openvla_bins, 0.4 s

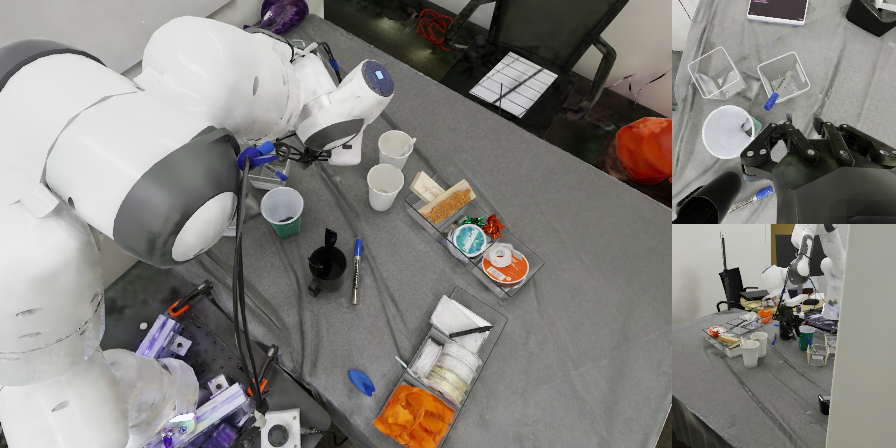R -67 -161 938, -41 23 88, 55 -71 44, 39. Camera 894, 0 -45 -89

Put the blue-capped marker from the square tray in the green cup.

106 132 122 122 149 143 121
